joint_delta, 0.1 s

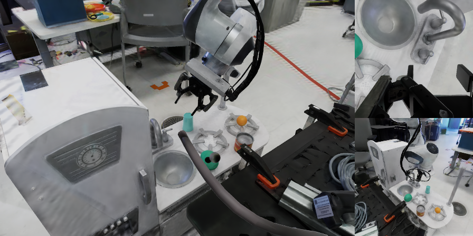R joints -6 59 10 -96 56 159 3, 662 87 181, 21 45 -87, 79 44 42, 65. Camera 124 463 685, 65 -41 -64, -54 -84 0

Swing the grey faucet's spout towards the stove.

R582466456478367490414496
